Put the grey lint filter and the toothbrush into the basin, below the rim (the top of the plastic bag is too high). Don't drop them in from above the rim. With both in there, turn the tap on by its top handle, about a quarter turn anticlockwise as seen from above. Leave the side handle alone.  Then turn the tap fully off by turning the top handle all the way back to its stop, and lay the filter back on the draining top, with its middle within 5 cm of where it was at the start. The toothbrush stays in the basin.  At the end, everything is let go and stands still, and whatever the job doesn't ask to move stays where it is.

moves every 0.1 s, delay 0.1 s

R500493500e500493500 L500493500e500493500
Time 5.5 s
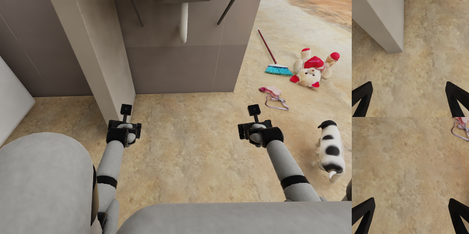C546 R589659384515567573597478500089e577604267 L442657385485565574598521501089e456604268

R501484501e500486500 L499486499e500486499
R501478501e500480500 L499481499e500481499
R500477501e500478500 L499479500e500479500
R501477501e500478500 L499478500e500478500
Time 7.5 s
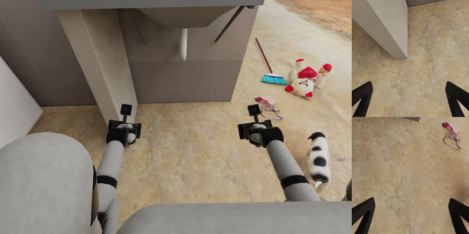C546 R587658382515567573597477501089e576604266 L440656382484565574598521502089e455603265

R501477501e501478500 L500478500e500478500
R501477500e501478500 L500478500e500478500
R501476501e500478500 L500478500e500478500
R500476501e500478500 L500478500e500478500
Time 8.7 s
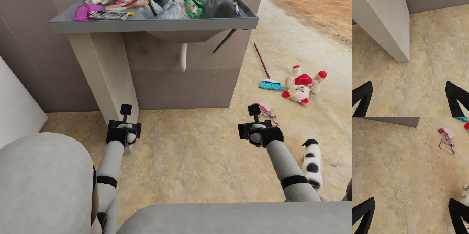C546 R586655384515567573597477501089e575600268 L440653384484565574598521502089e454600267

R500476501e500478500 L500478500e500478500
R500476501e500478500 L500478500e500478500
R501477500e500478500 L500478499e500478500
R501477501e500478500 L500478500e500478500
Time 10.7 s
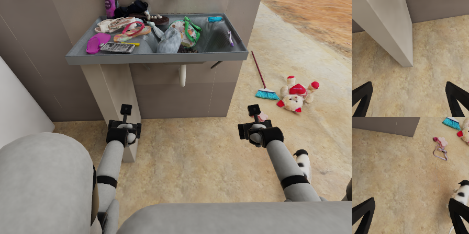C546 R586650384515567573597477500089e574596268 L440649385485565574598521501089e453596268

R501476501e500478500 L499478500e500478500
R501476501e500478500 L499477501e500478500
R500481500e500482500 L499481501e500482501
R500488500e500489500 L499489500e500489500
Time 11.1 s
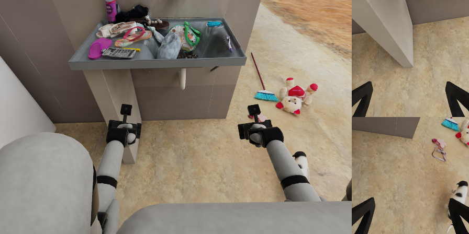C546 R586658384515567573597477501089e575604268 L440656384484565574598521502089e454604267

R501494501e500494501 L499496500e500494500
R501497500e499495501 Le501495500
R501498500e499496500 Le501496500
R501498500e499496501 Le501496500
R501498500
R501498500
R501498500
R501498500
hold
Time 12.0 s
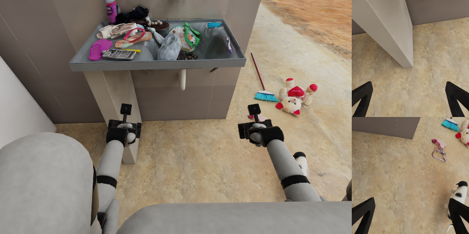C546 R586654382515567573597478500089e574600266 L439652383485565574598521501089e451599267

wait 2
R494494500500499500500 L493490500496503502500
R488488499501497501500 L485482500492505504500
R476479499502495502500 L475466505489508507500
R469477495501494502500 L471458508488509508500
R464476494500493502500 L468454508488510510500
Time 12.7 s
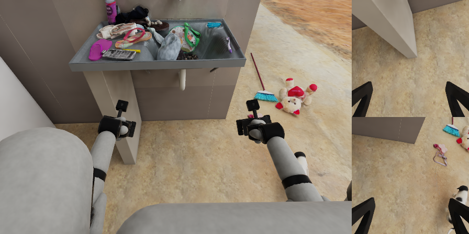C546 R578645382510565575598479505089e575601264 L431645382485576563595528488089e442592270

R467475495501493502500e494503493 L468455506487510510500
R468474496501493502500e493503495 L468454503487511511500
R466475496501493502500 L466451502488511511500
R463474497501493503500 L463450498488511511500
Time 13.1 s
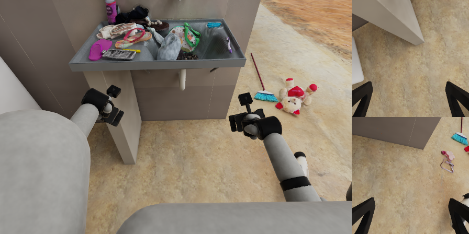C546 R568636381504564576597480512089e574601262 L422631382485584552589534470089e430577276

R466472497501493503500 L463448496488511511500
R470475498501494502500 L467451495490509510500
R472479499501494502500 L472455495493508508500
R477480500501495502500 L478462493493509506500
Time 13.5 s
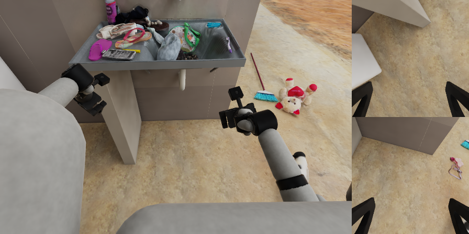C546 R556627379496564577596482520089e573601262 L410614380480590539578538451089e419556279

R485485501501497502500 L486476496496506503500
R484485501501497502500 L487474496497506503500
R480484499501496502500 L487472491494508503500
R475478499502495502500 L482465486493509505500
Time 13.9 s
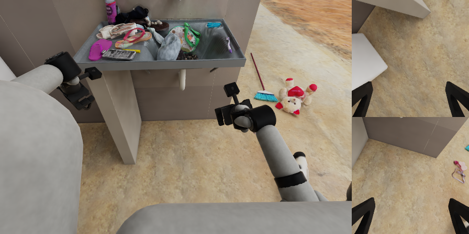C546 R548621378491564577595483525089e573601264 L404605375480593531571536439089e415543277

R483484501501497502500 L487469495497506504500
R484485501501497502500 L490473492497507503500
R481483500501496502500 L491475484494510501500
R475479499501495502500 L488471478493511502500
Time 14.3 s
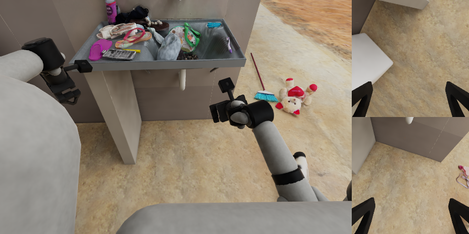C546 R542616377486563577594485529089e572600266 L400595370480594527561534428089e412533272

R483483501501497502500 L487473487497506502500
R483483501501497502500 L491475485497507501500
R482482500501497501500 L495479478494509499500
R476478500502496502500 L493476472493510499500
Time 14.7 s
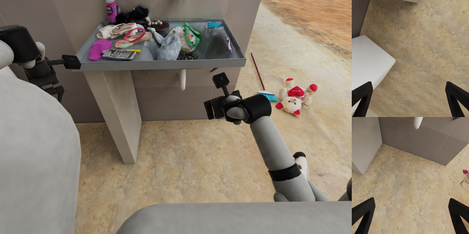C546 R536611377483563576593486533089e571600268 L396586364481595525554531422089e410525266

R484482501502497502500 L490479482496506500500
R484484500501497502500 L492481479497506500500
R481483499500496502500 L497483473495508498500
R476477499501495502500 L494481467494508498500
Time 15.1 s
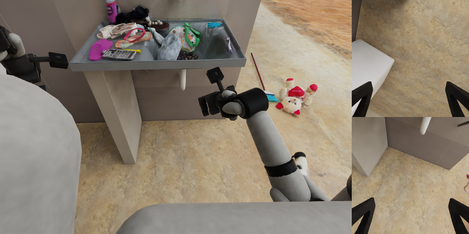C546 R530606376479562576592487537089e570599270 L393579355485597520545525414089e410516258

R484481501502497501500 L491482478497504499500
R483483500502497502500 L494485476497504498500
R481483499501497502500 L499488470496506496500
R476478499501496502500 L498487464495507495500
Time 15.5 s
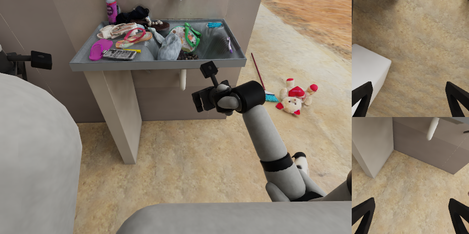C546 R523600376474561575591488541089e568597274 L391574345489598516539519410089e411507249

R483481501501497502500 L494486476498504498500
R483482500501497502500 L495489475498503497500
R481482499501496502500 L498493469498503495500
R476478499501495502500 L496491463497503495500
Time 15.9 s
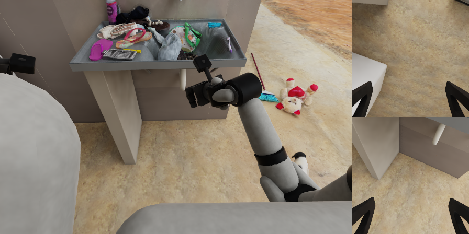C546 R517594375470560574589489544089e565596277 L390571333496599512534512407089e414500241

R484483500501497501500 L496489476499502497500
R483484500501497502500 L498492476499502496500
R481483499500496502500 L499496469499502494500
R476479499501495502500 L496496462498501493500
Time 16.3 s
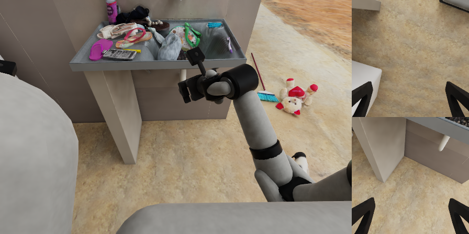C546 R510587374465558573587491549089e562594281 L389570319504600508531507405089e418494233

R483482500501497501500 L496493476500501496500
R491493500 L497495475500500496500
R497499501 L499498470500500494500
R498500501 L496499463500499493500
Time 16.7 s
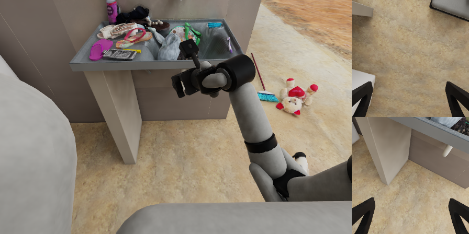C546 R506582374462557573586491551089e559592283 L388569307512599507531503405089e422491228

R498500500 L496496476501499496500
R498499500 L498498476501499495500
R498499500 L499500471502500493500
L496502464501498493500
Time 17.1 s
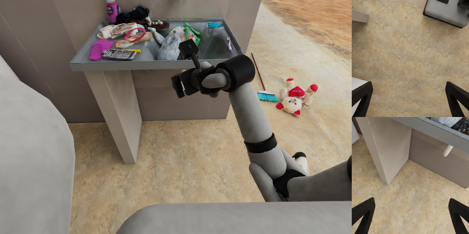C546 R505582374462557573586491551089e559592283 L388570298519598508532502405089e425489223

L496498476501498496500
L499498482502499496500
L500500482502500495500
L498500481501499496500
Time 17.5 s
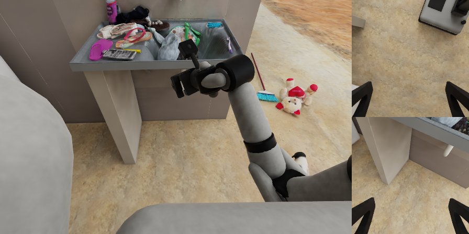C546 R505582374462557573585491551089e559592283 L387571287525596510535501406089e428488220

L498498487501500497500
L500498490
L500499491500500498500
L501499493
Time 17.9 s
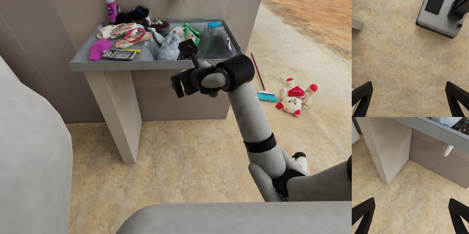C546 R505582374462557573585491551089e559592284 L386571281529595511536500407089e429488219

L500499493501500498500
L500499493
L499498492501499498500
L500498496
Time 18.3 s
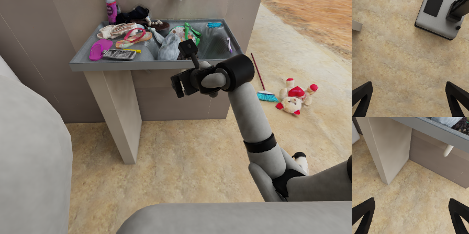C546 R505582374462557573585491551089e559592284 L386572278531594512536500407089e429488218

L500498498
L501498500
L502498501
L501498500
L501498500
hold
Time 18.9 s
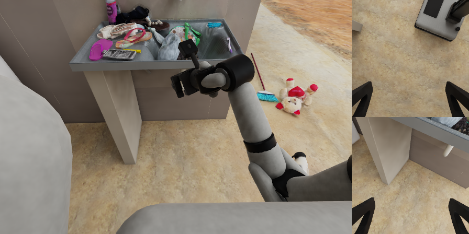C546 R505582374462557573585491551089e559592284 L386572278531594513537500407089e429488218

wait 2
B505502497
B509504494
B514505492
B517506490
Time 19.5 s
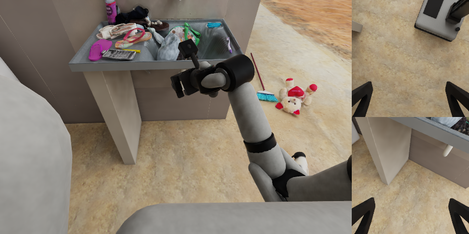C546 R505582375462557573585491551089e559592284 L386571278532594513537500407089e429488219

B518507489
B518507489
B518507490
B518507490
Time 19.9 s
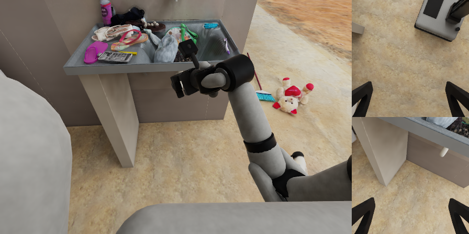C546 R511584378463557573586491551089e565594287 L392573282532594512536500407089e435490222

B518507490
B518507490
B518507489
B518507489
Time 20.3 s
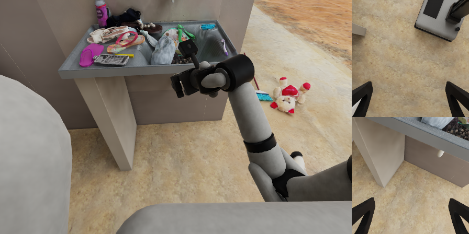C546 R509586376463557573586491550089e562595285 L389575281532594512536500407089e431491221

B518507489
B518507490
B518507490
B518507490
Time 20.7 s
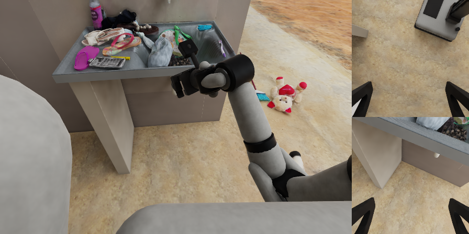C545 R505586377461557572585491553089e560596287 L387575278531594513538500408089e432491219

B518507490
B518507490
B518507489
B518507489
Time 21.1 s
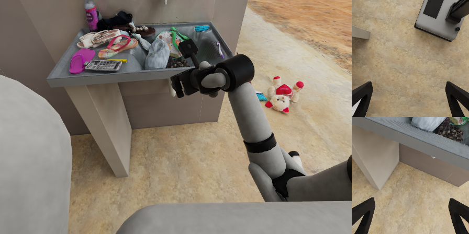C546 R505585377462557573585491552089e560595286 L386574280532594513537500407089e430490221

B518507489
B517508490
B517508490
B517508490
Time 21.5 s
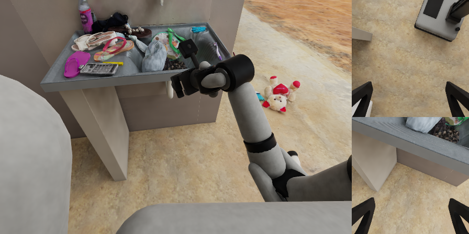C547 R507586375463557573586491551089e561596284 L387575280532594512536500407089e430491220

B518507490
B518507489
B518507489
B518507490
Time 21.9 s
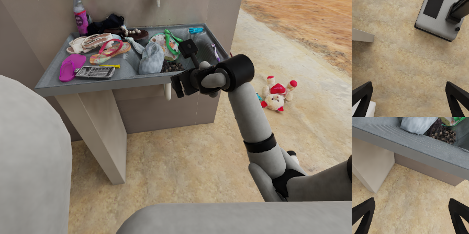C547 R509590375462557573585491551089e564600284 L390579278532594513537500407089e434496219

B518507490
B518507490
B518507490
B518507490
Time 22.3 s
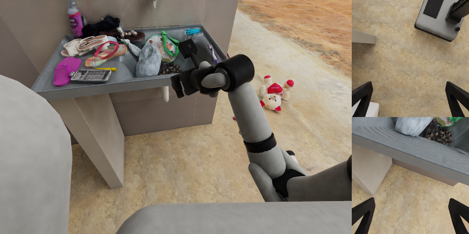C546 R505586377462557572585491552089e559595287 L386574280532594513537500407089e430491220

B518507490
B518507489
B518507489
B518507489
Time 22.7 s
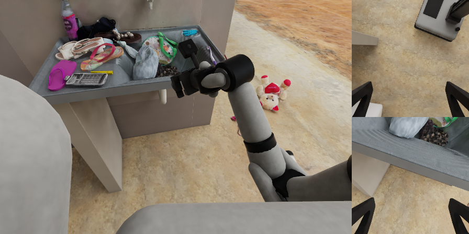C546 R506586378463557573586491550089e559596287 L386575283532594512536500407089e429492223

B518507490
B517507490
B517507490
B517508490
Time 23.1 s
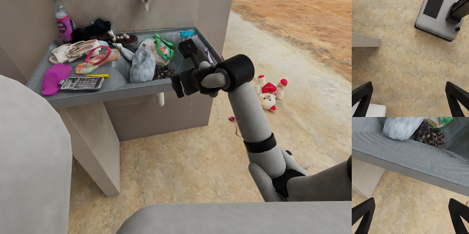C546 R500587377462557573585491552089e555597286 L382576280532594513537500407089e425493220

B518508490
B518508490
B518507490
B518507489
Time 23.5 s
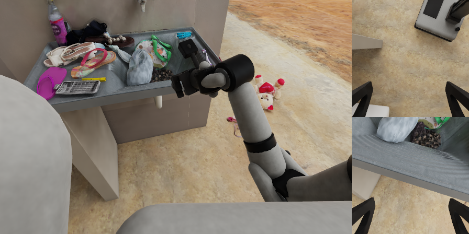C546 R503586377462557573585491551089e557595286 L384574280532594513537500407089e427491220

B518507489
B518507489
B518507490
B518507490
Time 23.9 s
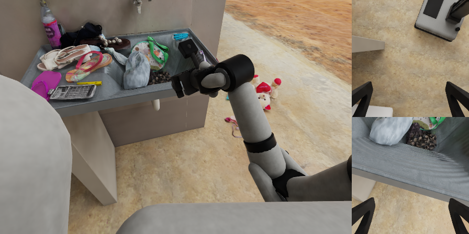C546 R505584376462557573585491551089e559594286 L386573279532594513537500407089e429490220

B518507490
B517507490
B517507490
B517507489
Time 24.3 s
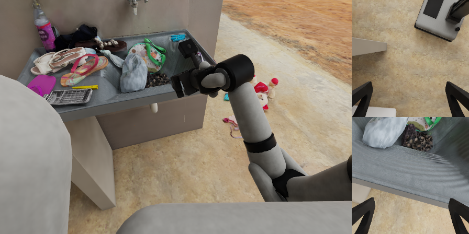C546 R503586375462557573585491551089e557595284 L384575278532594513537500407089e427491219

B518507489
B518508489
B518508490
B518508490
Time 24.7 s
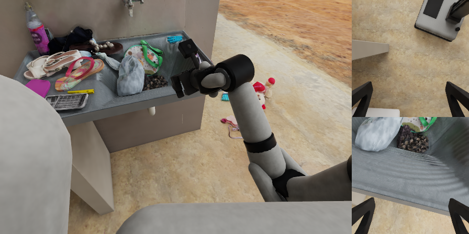C547 R506583377462557572585491552089e560592287 L387571280532594513537500407089e431488220

B518507490
B518507490
B518507489
B517507489
